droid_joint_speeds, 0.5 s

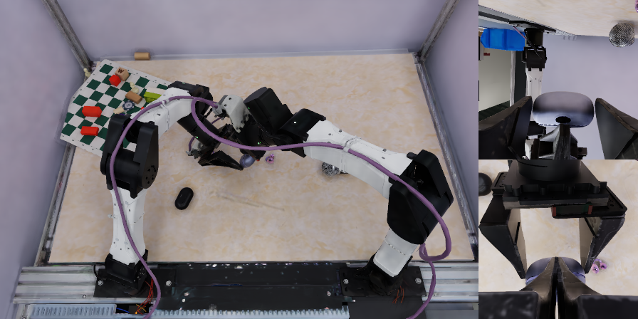R joints 46 97 81 -30 -9 -11, 303 30 155, 34 59 -73, 87 -50 -1, 0. L joints -20 125 96 -75 53 -79, 299 29 119, -42 -69 -58, 88 -46 -10, 65. Camera -156 10 960, 47 3 -88, 0 -100 -4

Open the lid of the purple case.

[0.00, -0.04, 0.00, -0.03, 0.00, -0.01, 1.00, 0.00, 0.00, 0.00, 0.01, 0.00, 0.00, 0.73]
